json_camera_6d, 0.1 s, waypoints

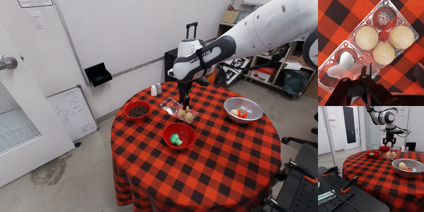R 129 -4 861, 1 79 61, 12 61 -79, 64. Camera 651, -4 -78 -63
{"arm": {"position": [0.129, -0.004, 0.861], "rotation": [0.993, -0.080, 0.086, 0.117, 0.607, -0.786], "gripper": 0.064}}

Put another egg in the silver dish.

{"arm": {"position": [0.128, -0.001, 0.870], "rotation": [0.994, -0.094, 0.053, 0.100, 0.620, -0.778], "gripper": 0.064}}
